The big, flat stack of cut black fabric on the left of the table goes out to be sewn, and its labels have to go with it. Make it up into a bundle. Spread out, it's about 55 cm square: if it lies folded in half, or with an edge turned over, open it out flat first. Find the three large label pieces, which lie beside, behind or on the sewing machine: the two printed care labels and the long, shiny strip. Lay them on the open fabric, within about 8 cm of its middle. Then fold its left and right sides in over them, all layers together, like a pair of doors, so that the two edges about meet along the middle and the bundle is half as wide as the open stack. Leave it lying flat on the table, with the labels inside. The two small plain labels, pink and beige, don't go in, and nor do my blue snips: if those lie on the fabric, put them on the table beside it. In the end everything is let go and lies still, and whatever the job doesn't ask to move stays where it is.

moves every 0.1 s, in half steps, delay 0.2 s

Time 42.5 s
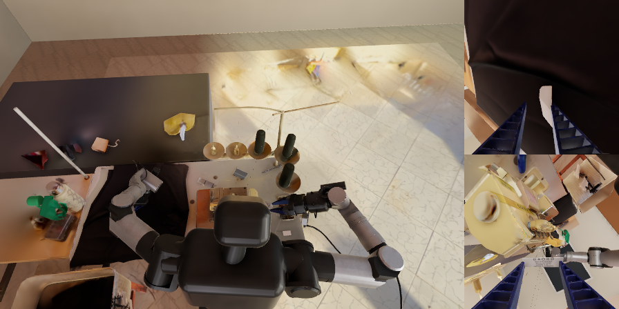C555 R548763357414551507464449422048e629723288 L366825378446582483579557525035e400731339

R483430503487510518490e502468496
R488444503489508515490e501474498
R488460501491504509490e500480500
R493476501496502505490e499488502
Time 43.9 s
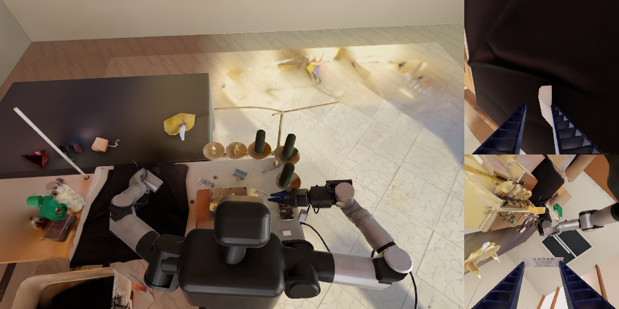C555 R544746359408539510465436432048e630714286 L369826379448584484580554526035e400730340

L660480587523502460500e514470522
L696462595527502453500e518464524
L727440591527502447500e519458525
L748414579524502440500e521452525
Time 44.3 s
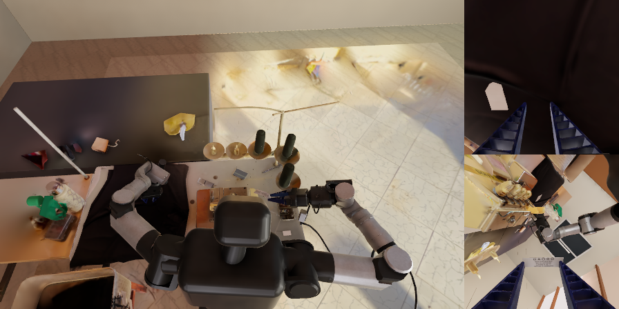C555 R544745359408539510465436432048e630714286 L401822395474597498591525533035e402725344

L762386559520504439500e524448524
L765360534516506439500e524444520
L763342500509508438500e525440516
L746328470504508440500e524438511
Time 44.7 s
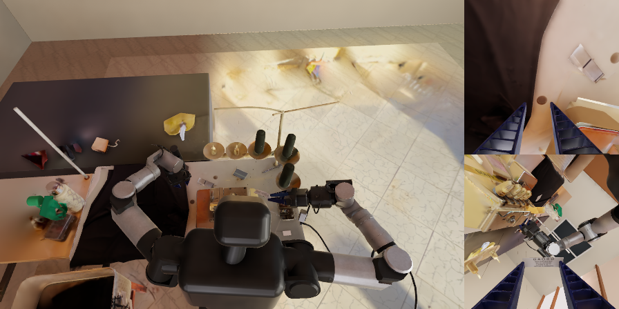C555 R544745359408538510465436432048e630714286 L454801407518598511592479533035e407715348

L721328438500510445500e522440506
L695332415494512451500e521440503
L667340399489512457500e522442501
L637356392488512465500e521448499
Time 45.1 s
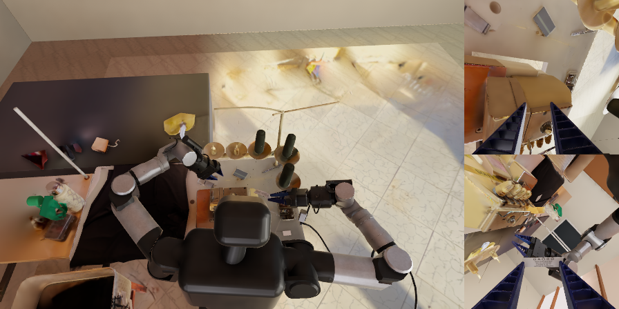C555 R544745359408538510465436432048e630714286 L501766396557582508577444530035e411703350

L609380390487512472500e518454495
L584398396486512478500e514460493
L561422414488508483500e511468494
L541444435492506489500e507476494
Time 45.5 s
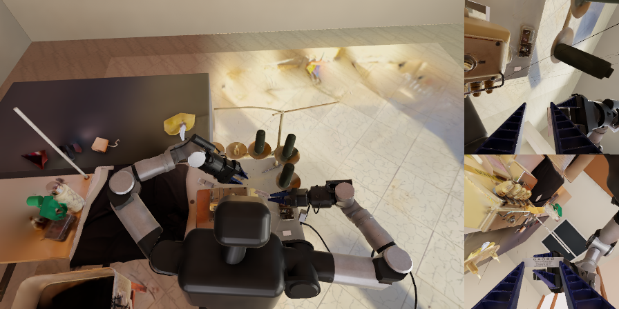C555 R544745359408538510465436432048e630714286 L525741374574568495565431532035e414694349

L521468459495504496500e506484496
L509486485e503494499
L504496495
hold
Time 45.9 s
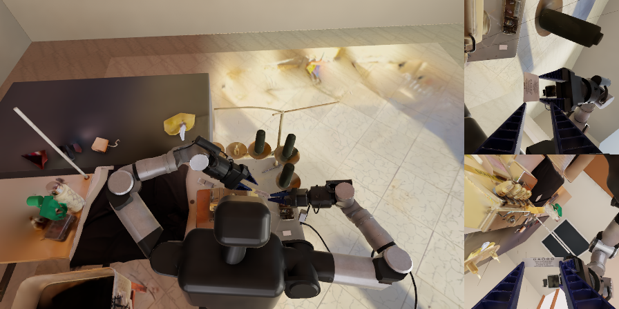C555 R544745359408538510465436432048e630714286 L530733365576564490563430534035e415690348

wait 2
L497504496494490489500
L492510494489480477500
L484520488486476473500
L486522487485476475500
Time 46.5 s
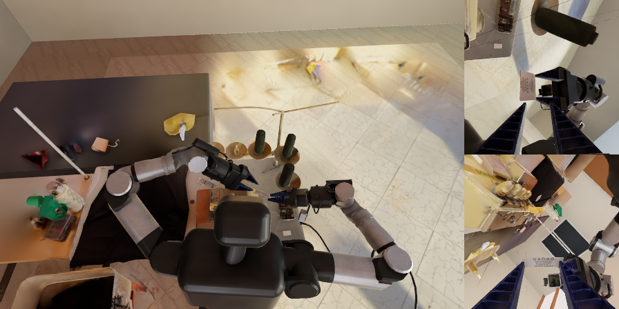C555 R544745359408538510465436432048e630714286 L530733365582556495554426540035e411692346

L486522487485478475500
L486520487485478475500
L497522488486478478500
L510522489488478479500
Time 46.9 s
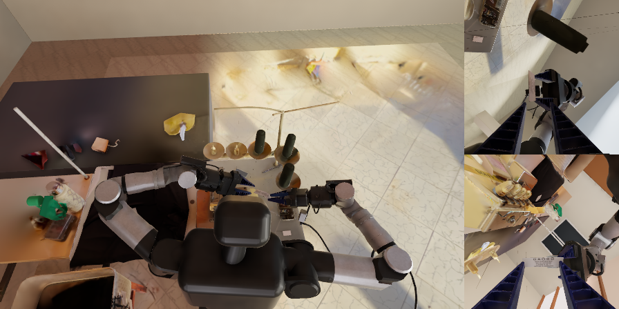C555 R544745359408538510465436432048e630714286 L527737364592540505531422555035e402698341

L523524493493488488500
L530522497
L532512502
L517506506
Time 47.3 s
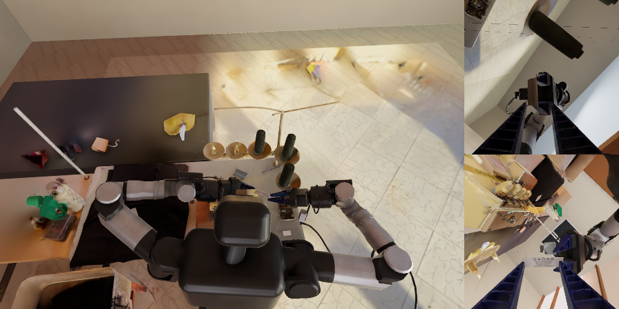C555 R544745359408538510465436432048e630714286 L532741362594531512518423561035e401701341

L514506504
L515506505
L516506503
L514504504
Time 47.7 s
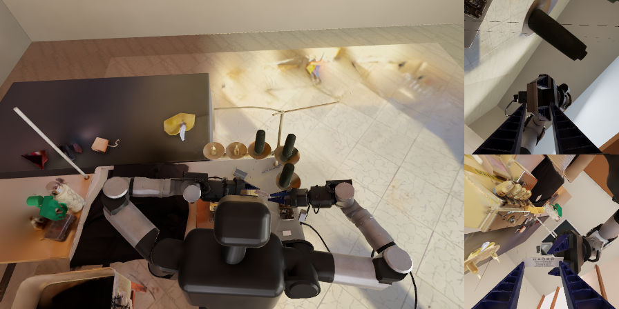C555 R544745359408538510465436432048e630714286 L535742363594531512518423561035e406700345

L512504503
L512506503
L512506503
L507504503
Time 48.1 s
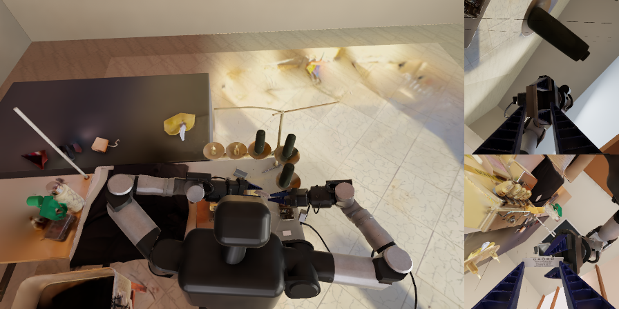C555 R544745359408538510465436432048e630714286 L538743363594531512518423561035e409700347

L503502504500500500464
L501502503500500500464
L502500501500500500479
hold
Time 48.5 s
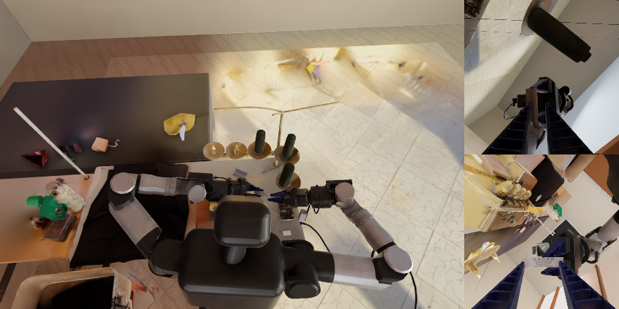C555 R544745359408538510465436432048e630714286 L539743364594531512518423561002e410700348

hold
hold
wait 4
R500500500500500500517
R500500500500500500517
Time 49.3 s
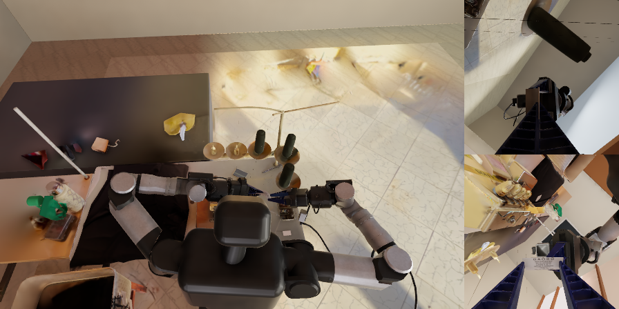C555 R544745359408538510465436432048e630714286 L539743364594531512518423561002e410700348

R500500500500500500514
hold
hold
hold
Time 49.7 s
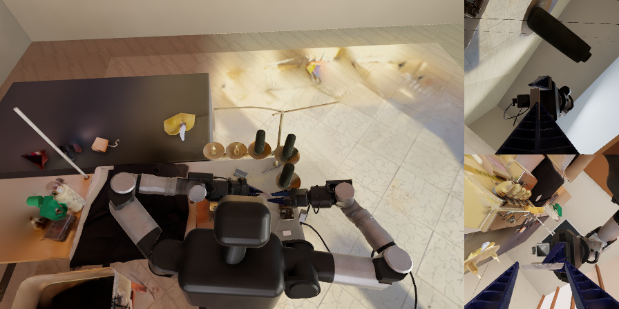C555 R544745359408538510465436432063e630714286 L539743364594531512518423561002e410700348

hold
R504498500
R509496500
R511496501
R511496501
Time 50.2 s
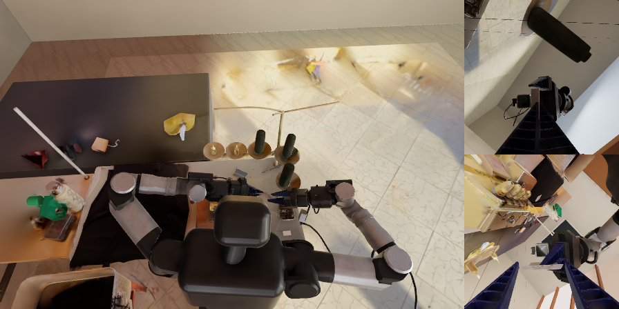C555 R545745358408538510466436432063e630714285 L539743364594531512518423561002e410700348

R511496501
R511496501
R511498501
R511498501
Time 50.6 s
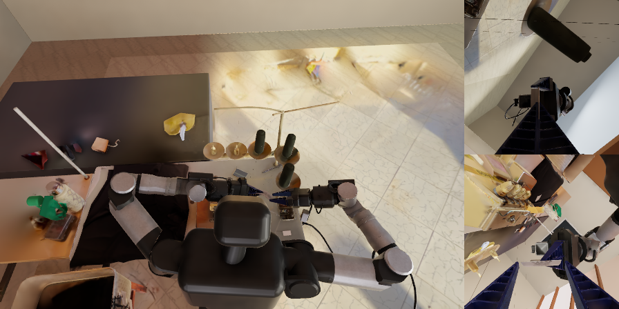C555 R547744358408538510466436432063e629715285 L539743364594531512518423561002e410700348

R510498502e501514498
R510496502e501514498
R510496502
R513498501
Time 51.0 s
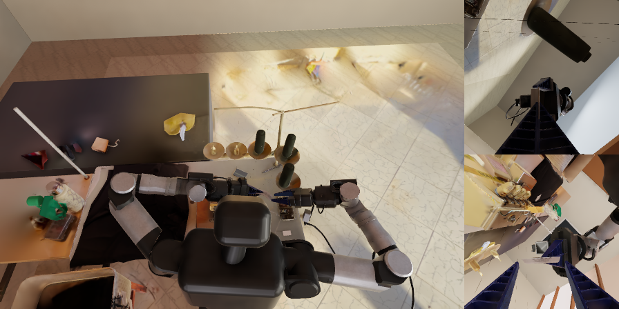C555 R548743358408538510466435432063e629716284 L539743364594531512518423561002e410700348

R511500501
R506500501
hold
hold
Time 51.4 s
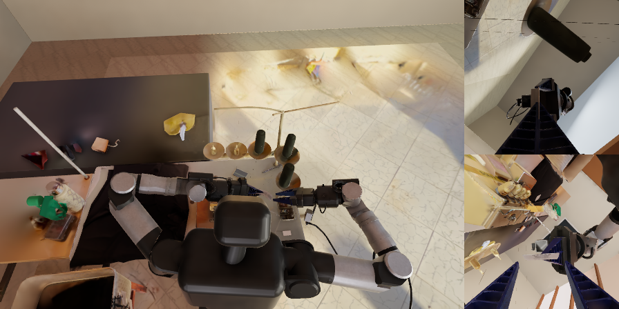C555 R550743358408538510466435432063e629717284 L539743364594531512518423561002e410700348

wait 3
L500500500502502501499e498502499
L500500500508504502499e497508501
L501502498516508499499e496516500
L499504497525512499499e493526501
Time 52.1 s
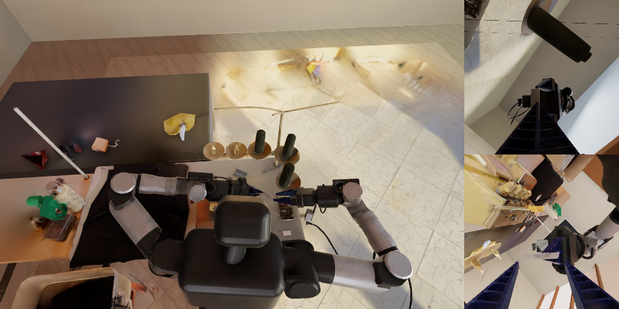C555 R550743358408538510466435432063e629717284 L539743364594531512519421559002e410701349

L497506501533516500499e491532500
L495508506541518502499e489538499
L491514514548518501499e487546499
L486520524554516503499e485554495
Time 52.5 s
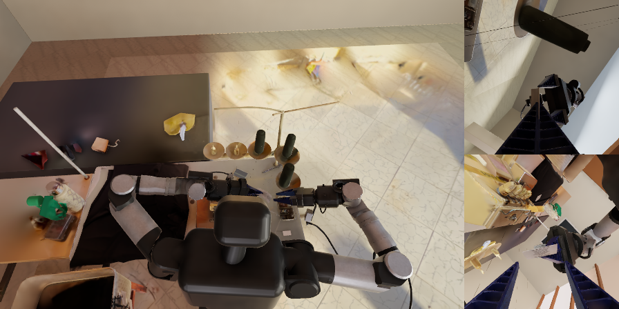C555 R550743358408538510466435432063e629717284 L539744364595529508525410535002e408707348

L478528536559514506499e483558490
L468534549565512508499e479560483
L458546562567508514499e477562478
L444558577568504519499e476564471
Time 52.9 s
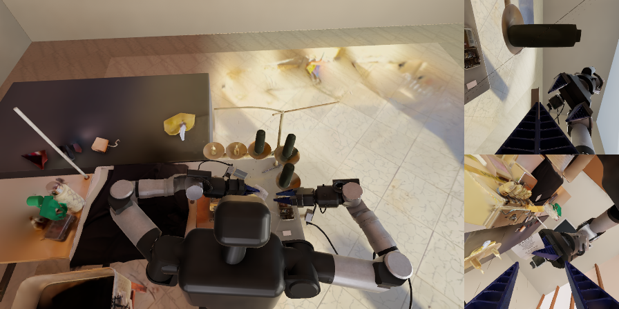C555 R550743358408538510466435432063e629717284 L535750370595529510530405489002e405718346

L427570589570502524499e475564464
L407582600567496532499e472564456
L382594606563492541499e473560450
L357602607558492550499e474556443
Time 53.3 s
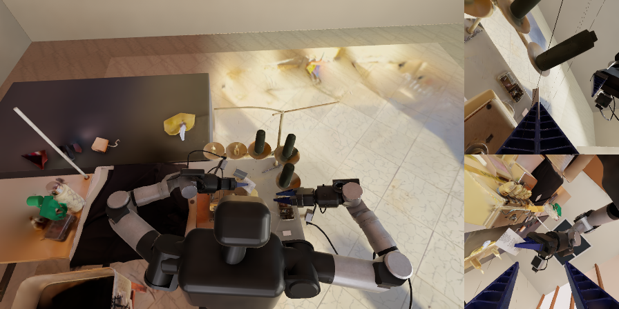C555 R550743358408538510466435432063e629717284 L520764388589537525545431444002e400730340

L330610603552490558499e474552437
L303614591545488563499e474546433
L279616571536486570499e476538429
L259612548525486574499e479532428
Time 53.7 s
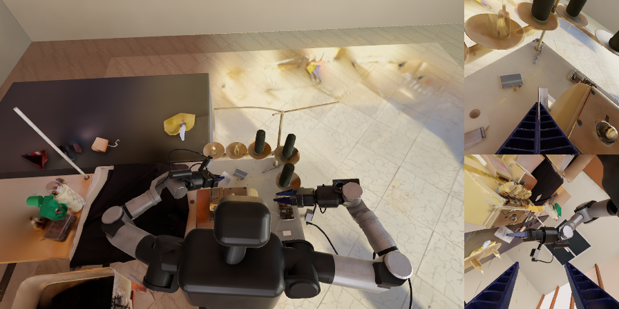C555 R550743358408538510466435432063e629717284 L487786409568555549567482427002e395741328

L248604523516488574499e481526427
L241592495505488573499e483518428
L243578468497488572499e486512431
L255560449493488567499e487506434
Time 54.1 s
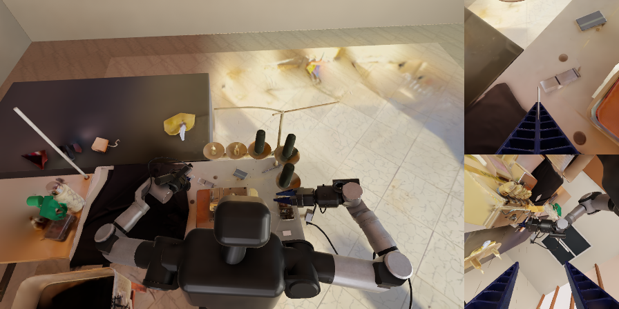C555 R550743358408538510466435432063e629717284 L436807415527574562568531433002e391746314

L275546434486488562499e491502440
L301530426483490554499e493500450
L332516425483492545499e494498455
L364508432484492534499e496496463
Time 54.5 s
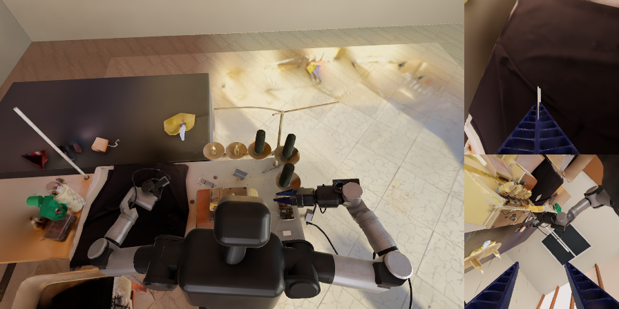C555 R550743358408538510466435432063e629717284 L390817404487582556552554434002e389747302

L404502446486494524499e497496474
L443500466493496514499e499498484
L478500485497498505499e500500491
L494500495
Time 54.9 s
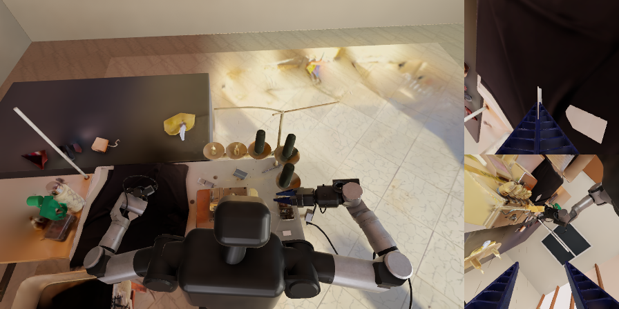C555 R550743358408538510466435432063e629717284 L369818393470582548544557431002e388747296

L496498498
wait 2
L498512499
L498522499
L501526498
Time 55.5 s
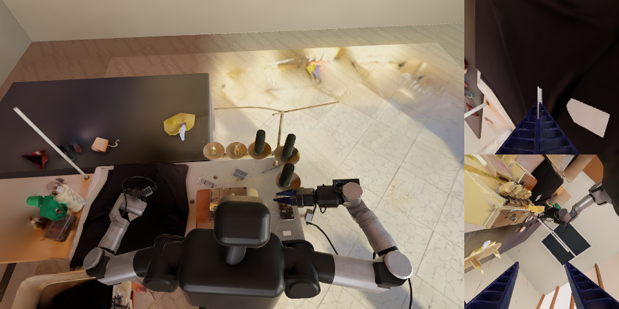C555 R550743358408538510466435432063e629717284 L368818393469582548544557431002e388747296

L500520500
L502516501
L502514501
L500514500
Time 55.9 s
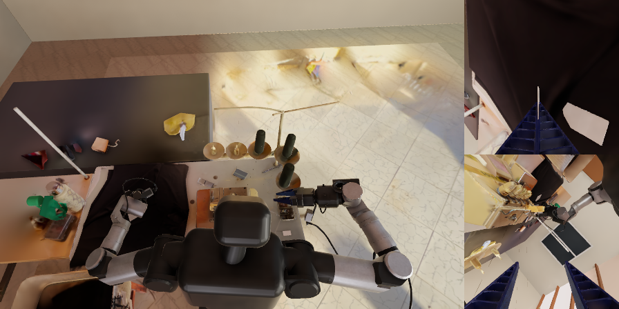C555 R550743358408538510466435432063e629717284 L368822392469582548544557431002e389749296

L500514500
L500510500
L502506501500502500535
L500502500500502500535
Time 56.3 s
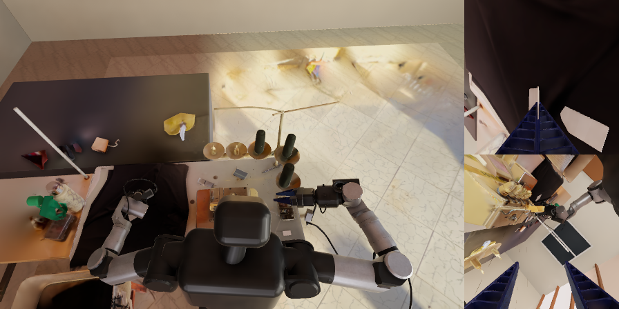C555 R550743358408538510466435432063e629717284 L368825392469582548544557431002e390750296

L500502500500500500524
L501502498499500502505
hold
hold
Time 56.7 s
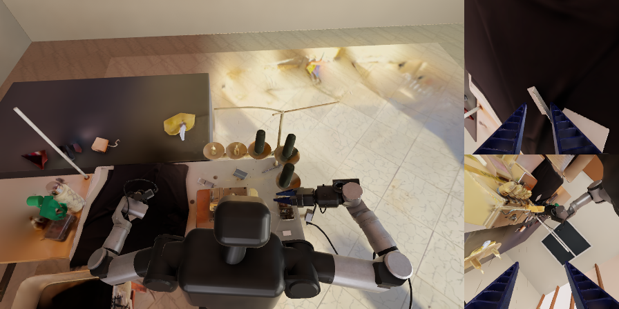C555 R550743358408538510466435432063e629717284 L368825392469582548543557430035e390751296

hold
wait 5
L518470486501496498500
L536440471500494496500
L550452497502484490500
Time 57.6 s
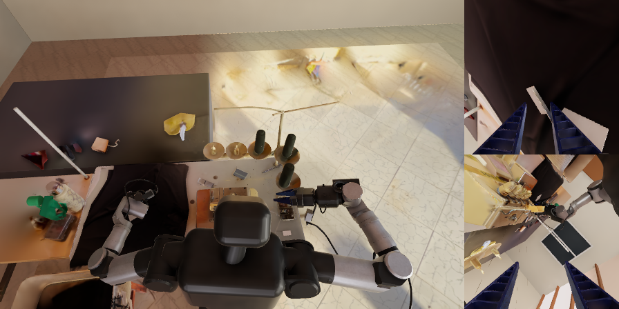C555 R550743358408538510466435432063e629717284 L370824391469582547545557431035e390751296

L558484527504472486500
L542498529502482490500
L539500529502482490500
L545504530501472487500
